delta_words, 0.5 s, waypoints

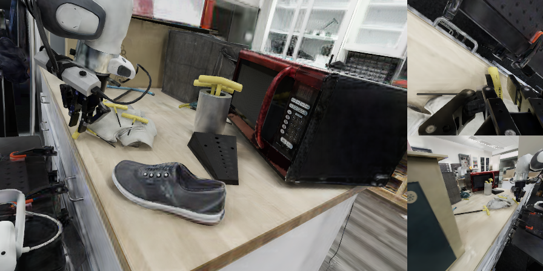R -279 267 582, -27 96 7, -91 -28 29, 25. Camera 307, 7 38 92, 98 -18 0

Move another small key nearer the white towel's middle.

R left 3 down 19 away 3 tipaway 0 open 1
